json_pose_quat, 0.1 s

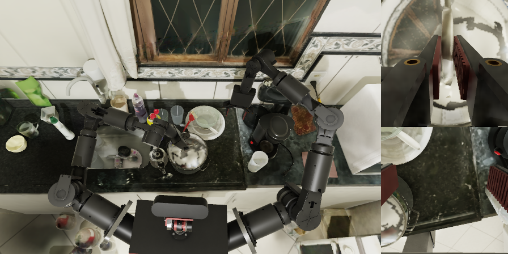R 491 -240 443, -1 0 -100, -18 -98 0, 84. L 357 0 334, 16 -30 -94, -87 -49 1, 12. Camera -131 -18 1432, 48 1 -88, 5 -100 2
{"right": {"position": [0.491, -0.240, 0.443], "rotation": [0.002, 0.996, -0.089, -0.003], "gripper": 0.084}, "left": {"position": [0.357, 0.000, 0.334], "rotation": [0.089, 0.850, -0.498, 0.147], "gripper": 0.012}}

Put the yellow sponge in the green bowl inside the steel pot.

{"right": {"gripper": 0.085}, "left": {"position": [0.360, -0.002, 0.324], "rotation": [0.090, 0.851, -0.497, 0.148], "gripper": 0.000}}
